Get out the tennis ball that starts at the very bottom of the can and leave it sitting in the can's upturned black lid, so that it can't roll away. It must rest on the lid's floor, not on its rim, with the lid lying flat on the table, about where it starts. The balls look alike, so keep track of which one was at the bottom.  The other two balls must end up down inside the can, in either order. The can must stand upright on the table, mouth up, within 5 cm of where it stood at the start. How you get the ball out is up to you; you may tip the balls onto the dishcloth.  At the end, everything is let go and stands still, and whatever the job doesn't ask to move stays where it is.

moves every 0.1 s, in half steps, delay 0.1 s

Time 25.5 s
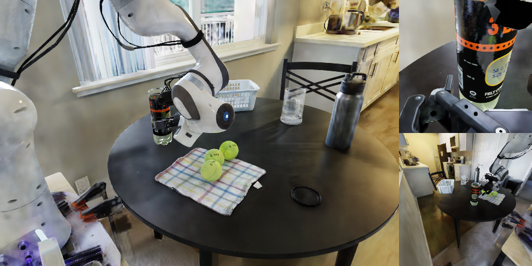C527 R468599467445540573580502560089e437477393

R533438421464504477500
R529442422464504477500
R527450420464504477500
R527458420464502477500
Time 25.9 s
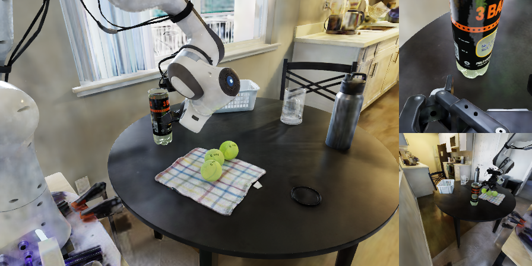C527 R478594455455562564583503556089e430468383

R529470418462502479500
R530478416462502479500
R530488416462504479500
R530496416462504479500
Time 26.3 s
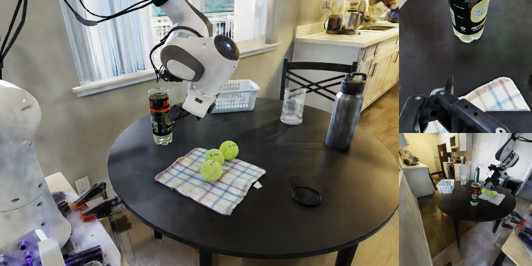C527 R485591445465578552585503552089e424463375

R527506418462502479500
R525512418462502479500
R527524420462502481500
R529532422462502481500
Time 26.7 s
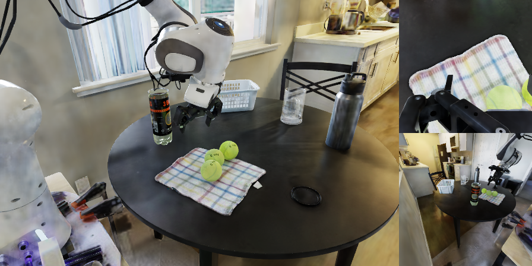C527 R495593432482593532588501548089e421461370

R527536426462502481500
R524536430463502483500
R515534441469502489500
R513534447474500494500
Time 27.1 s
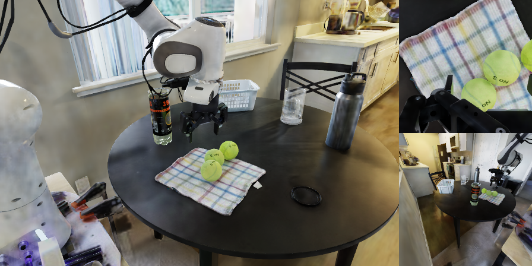C527 R501597423495599515589498545089e421461370

R510532451478500496500
R510530453482498498500
R506526456484498501500
R503522462486498501500
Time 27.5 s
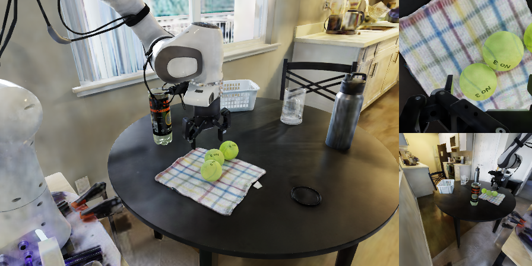C527 R504601419500600507590497543089e422462372

R501518466488496503500
R499518468490496503500
R497518468490496505500
R497520466490496505500
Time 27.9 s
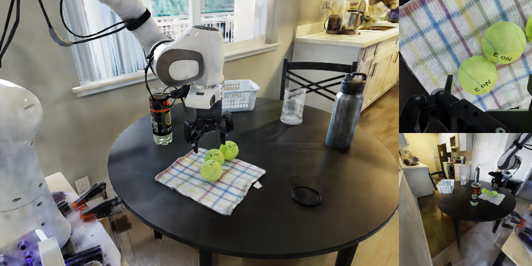C527 R506602416502600504590496543089e423463374

R497518468492496505500
R494514473492496505500
R494512475493496505500
R492510477493496505500
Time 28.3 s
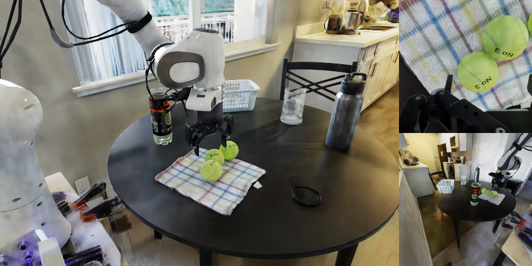C527 R507604415503600503590496543089e424463375

R492508479493496505500
R490508479493496507500
R490506481495496508500
R489504487495496508500
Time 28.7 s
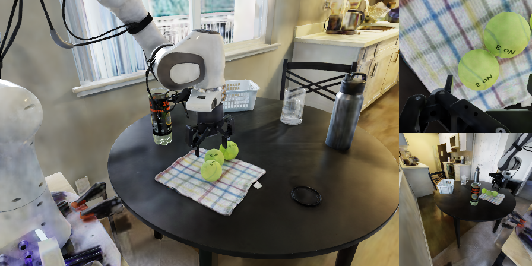C527 R507604413503600501590497543089e424463375

R493500493497496506500
R496498498
hold
R502496502
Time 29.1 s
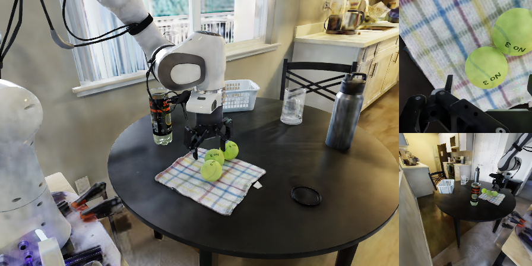C527 R505605412500600500590500544089e424463375

R504496504
R504496504
R502496504
R502498502
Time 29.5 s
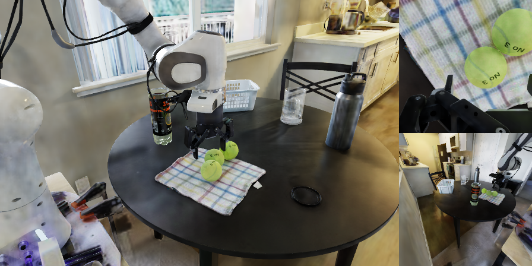C527 R505605412500600500589500545089e424463375

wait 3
R504512500500508500500
R510522503500516500500
R512544503500526500500
R514562501500530498500
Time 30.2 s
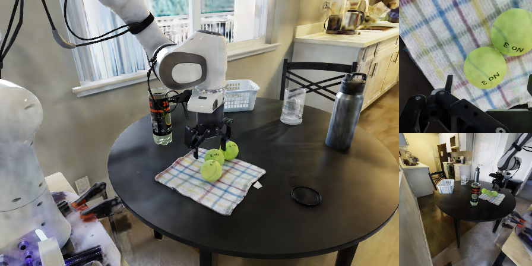C527 R506605412499600500591501542089e425464376

R514562501498528496500
R514562503498520496500
R514556505498514496500
R514550505500510496500
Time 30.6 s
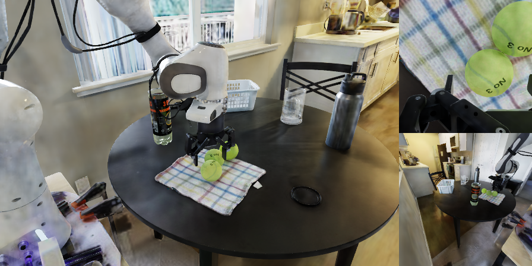C527 R506612412498600499594502533089e427466382

R514542505500508496500
R514534503502506496500
R514530503503504494500
R512530501503502494500
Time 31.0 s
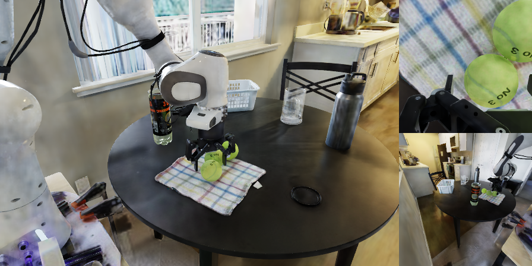C527 R506617412498600499595502530089e430469386

R510526501
R504520498
R500516496
R502512498
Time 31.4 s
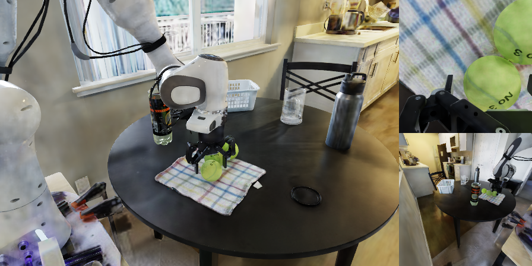C527 R506619412498600499595502531089e431470387

R502510498
R502510498
R502510498
R502510498
R502510498
R500510496
R496508496
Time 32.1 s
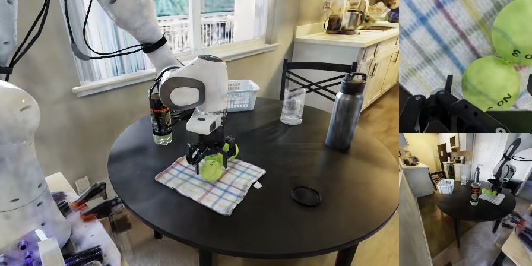C527 R507620412500600499595500530089e431470387

R496504498
hold
hold
hold
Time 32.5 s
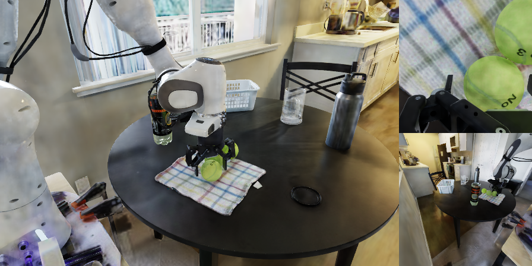C527 R506621411500600500595500530089e432471387

hold
R500498500500500500460
R500498500500500500460
R500498500500500500460
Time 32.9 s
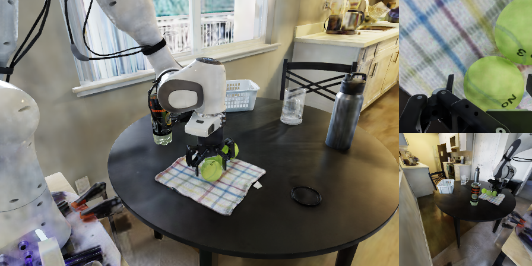C527 R506621411500600500595500530082e432471387

R500498500500500500460
R500498500500500500460
R500498500500500500460
R500498500500500500460
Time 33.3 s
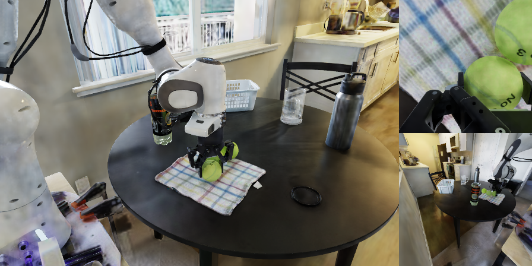C527 R506621411500600500595500530066e432471387

R500498500500500500460
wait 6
R498494500
R496492498
R508478495
R519464492
R544458484
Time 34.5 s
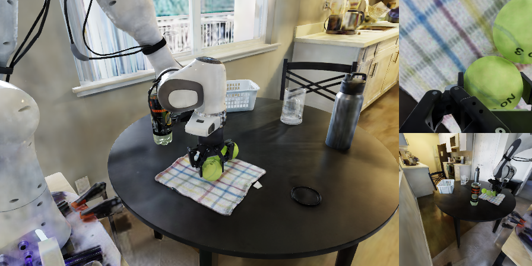C527 R507620411501600500596499530066e432470387

R562456477
R578460477
R589468474
R595476474497498506490
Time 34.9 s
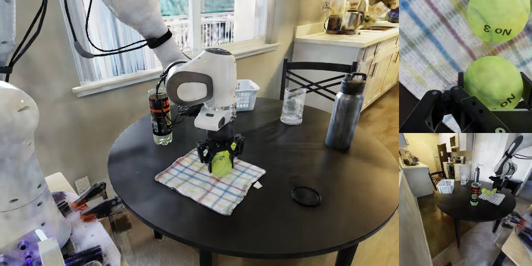C527 R515614409502600501596497529066e432469385

R599488473495498506490
R603500473493496505490
R605508473493496505490
R605516473493496505490
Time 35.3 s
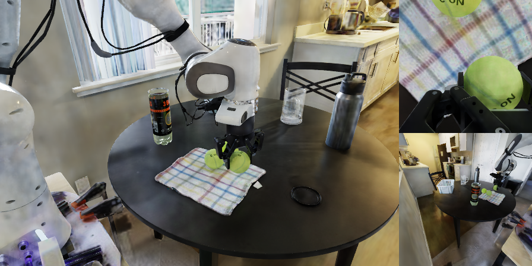C527 R528609405502600503596497529066e437471384

R605520475493498505490
R602524479495498506490
R602528481497498506490
R602532483497498506490
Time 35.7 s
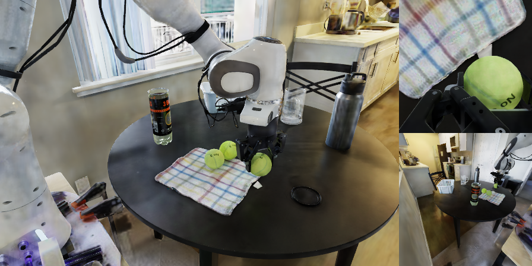C527 R542608399503600501596497529066e444476386

R604536483497498506490
R602542485499498506490
R600546487499498506490
R573544494499498506490
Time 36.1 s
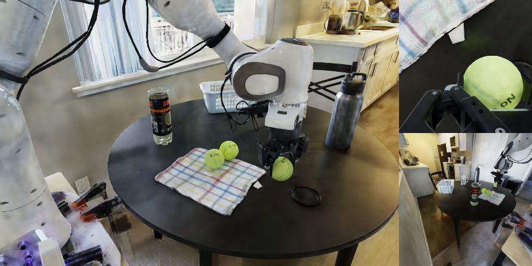C527 R556609395503600500596497529066e452483387

R565548496499498506490
R556548501499498506490
R552548503501498506490
R544548502501498508490
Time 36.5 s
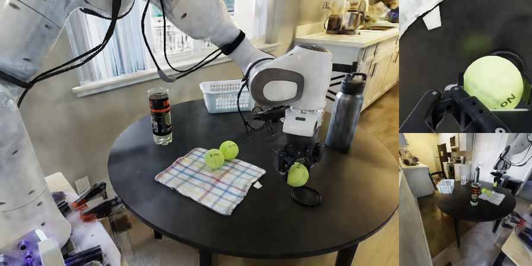C527 R564612393503600499596497529066e458489387

R536548501501500508490
R528546502501500506490
R522544506501498506490
R517540508501498506490
